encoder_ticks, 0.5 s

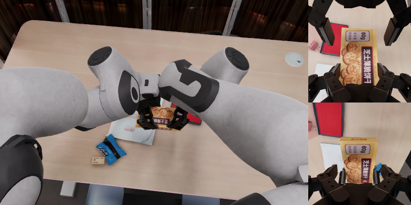R joints 15 5 2 -136 39 141 31, 480 -47 160, 0 41 -91, -100 0 0, 85. L joints 0 11 -22 -135 -39 149 56, 480 2 129, 0 -42 -91, -100 -1 0, 70. Camera 51 -37 995, 48 5 -87, 10 -99 0
2215,2100,2073,495,2497,3656,2396,85,2044,2177,1799,513,1604,3741,2688,70

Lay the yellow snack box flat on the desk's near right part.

2214,2112,2076,498,2519,3661,2376,85,2043,2175,1801,512,1608,3740,2687,70
